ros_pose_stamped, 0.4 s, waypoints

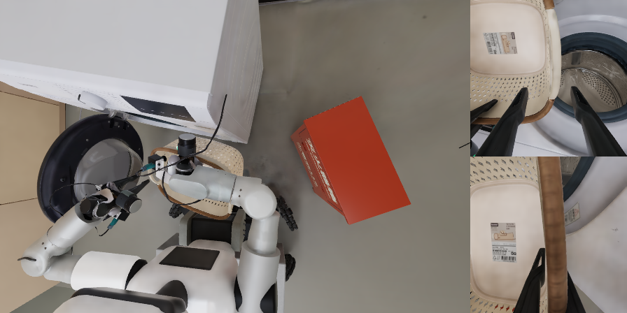R 322 45 656, 45 25 -86, 89 -17 42, 7. L 225 199 655, 40 -30 -87, 27 94 -20, 41. Camera 310 -192 1236, 0 16 -99, 3 -99 -16
right_pose: {position: {x: 0.3221, y: 0.0453, z: 0.6563}, orientation: {x: 0.720, y: 0.640, z: 0.262, w: 0.061}}
right_gripper: {position: 0.0069}
left_pose: {position: {x: 0.2252, y: 0.1990, z: 0.6546}, orientation: {x: 0.110, y: 0.960, z: -0.132, w: 0.223}}
left_gripper: {position: 0.0405}

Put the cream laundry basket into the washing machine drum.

right_pose: {position: {x: 0.3178, y: 0.0571, z: 0.6703}, orientation: {x: 0.728, y: 0.625, z: 0.280, w: 0.020}}
right_gripper: {position: 0.0000}
left_pose: {position: {x: 0.2432, y: 0.1995, z: 0.6306}, orientation: {x: 0.126, y: 0.966, z: -0.095, w: 0.206}}
left_gripper: {position: 0.0400}
